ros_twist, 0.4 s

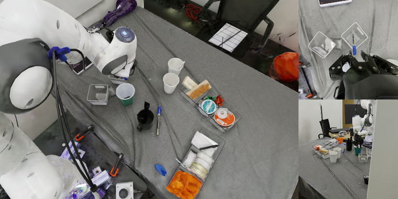R 509 153 136, 6 25 -97, 97 -24 0, 39. Camera 182 -291 894, 35 29 -89, 64 -77 0

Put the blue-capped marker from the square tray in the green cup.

twist: {linear: {x: 0.005, y: 0.009, z: -0.072}, angular: {x: 0.01, y: 0.00, z: -0.07}}
gripper: {position: 0.040}
